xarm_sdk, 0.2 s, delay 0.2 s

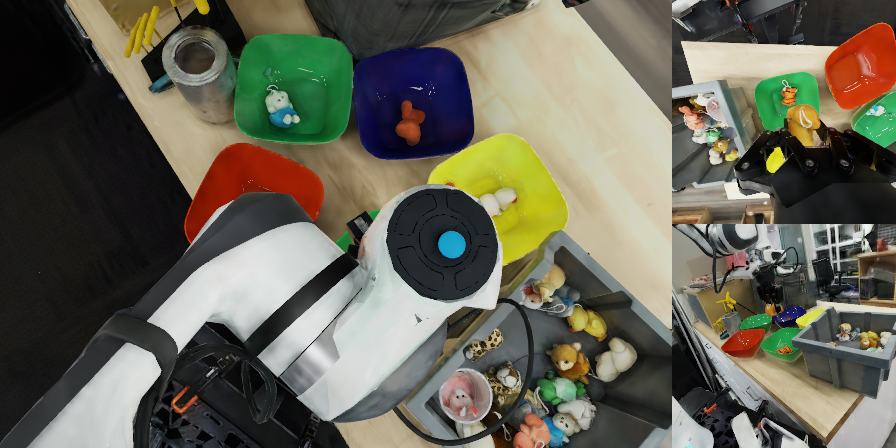R 476 -48 230, 1 3 -100, 34 94 3, 51. Camera 394 -31 863, 15 11 -98, 58 -82 0
arm.set_servo_cartesian([475.7, -48.2, 230.3, 178.3, 0.0, 160.1])
arm.set_gripper_position(492)

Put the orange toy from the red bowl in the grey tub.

arm.set_servo_cartesian([491.2, -119.4, 236.3, 176.9, -0.2, 160.6])
arm.set_gripper_position(107)
